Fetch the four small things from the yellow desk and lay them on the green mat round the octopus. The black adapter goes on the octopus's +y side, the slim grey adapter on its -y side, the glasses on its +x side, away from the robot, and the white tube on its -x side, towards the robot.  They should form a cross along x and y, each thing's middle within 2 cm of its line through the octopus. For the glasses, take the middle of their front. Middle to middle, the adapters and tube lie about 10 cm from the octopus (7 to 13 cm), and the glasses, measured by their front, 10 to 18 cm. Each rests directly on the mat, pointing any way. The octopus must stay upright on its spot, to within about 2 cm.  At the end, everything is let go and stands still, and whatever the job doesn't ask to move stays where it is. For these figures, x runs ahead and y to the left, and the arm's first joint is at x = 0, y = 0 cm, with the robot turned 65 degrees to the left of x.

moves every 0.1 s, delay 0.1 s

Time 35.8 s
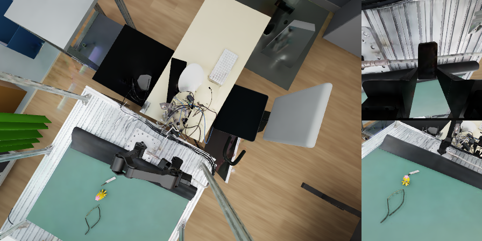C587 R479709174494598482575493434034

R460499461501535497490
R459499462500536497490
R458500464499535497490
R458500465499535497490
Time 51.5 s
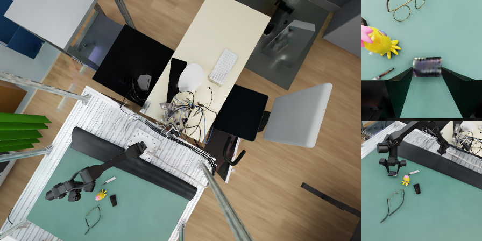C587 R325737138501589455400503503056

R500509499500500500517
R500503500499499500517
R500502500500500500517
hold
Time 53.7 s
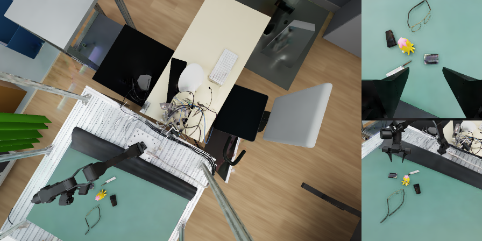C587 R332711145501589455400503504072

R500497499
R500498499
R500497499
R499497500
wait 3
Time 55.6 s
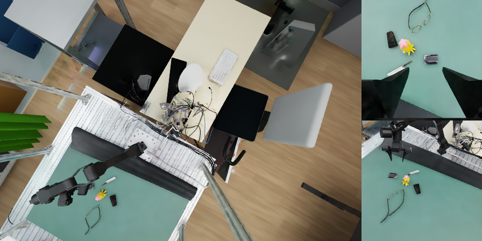C587 R332710145501589454400502504072

done
